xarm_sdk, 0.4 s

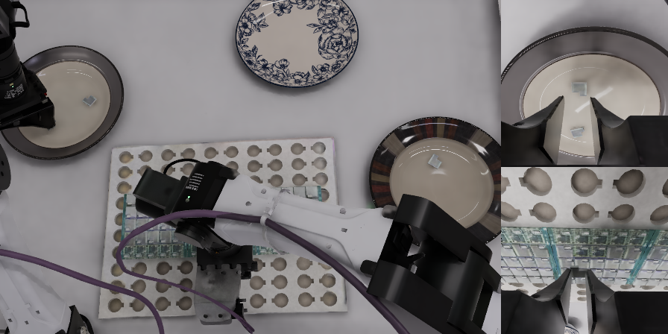R 205 103 52, 0 -2 -100, -6 100 -2, 16. L 399 445 45, -21 21 -96, 77 64 -3, 28. Camera -2 5 854, 36 9 -93, 4 -100 -8
right.set_servo_cartesian([205.2, 103.2, 52.1, -179.1, 0.0, -176.7])
right.set_gripper_position(160)
left.set_servo_cartesian([398.8, 445.2, 45.3, -178.1, -17.1, 129.1])
left.set_gripper_position(274)

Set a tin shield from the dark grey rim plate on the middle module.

right.set_servo_cartesian([203.7, 103.2, 53.4, -179.4, -0.5, -176.8])
right.set_gripper_position(113)
left.set_servo_cartesian([399.4, 445.9, 44.6, -178.5, -17.3, 128.9])
left.set_gripper_position(285)
